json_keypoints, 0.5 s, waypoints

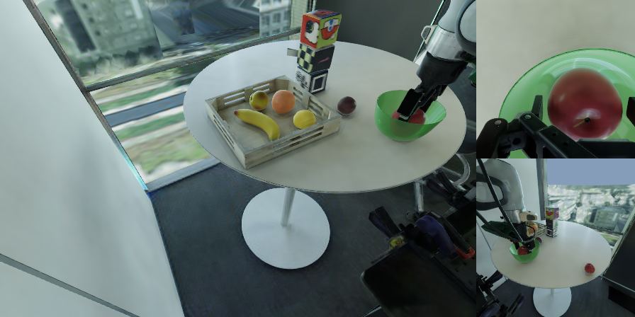R 404 -55 57, 0 0 -100, -13 99 0, 85. Camera 162 535 449, 63 -26 -73, -45 -89 -7
{"arm": {"points": [403.8, -54.8, 176.6, 410.5, -107.4, 56.8, 396.9, -2.8, 56.5]}}

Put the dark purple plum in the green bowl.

{"arm": {"points": [418.0, -49.9, 225.3, 424.7, -102.3, 105.4, 411.2, 2.0, 105.2]}}
